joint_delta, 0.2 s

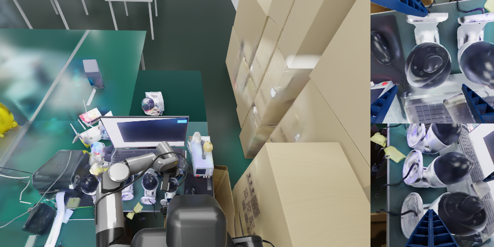R joints -8 -24 49 -118 -1 48 -125, 326 66 134, 56 57 -60, 78 -13 61, 0. L joints -96 36 -90 -75 -82 -70 39, 435 65 192, 0 0 -100, 14 99 0, 97. Camera -54 15 1294, 63 -4 -77, -3 -100 3

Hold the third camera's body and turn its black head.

L495504502495502496497501
